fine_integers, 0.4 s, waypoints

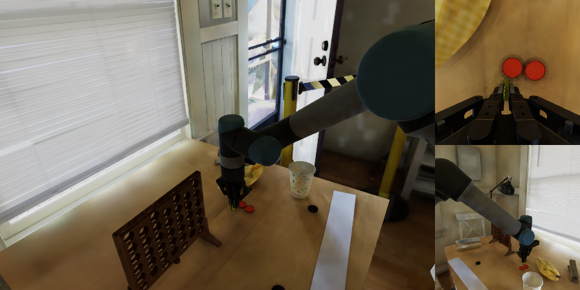R 713 -151 33, 0 0 -100, -99 16 1, 6. Camera 402 486 633, 43 -77 -47, -88 -46 -6
71323,-15097,3318,20307,-23946,-83,611

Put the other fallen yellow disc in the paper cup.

71314,-15146,4462,20311,-23953,-4,0
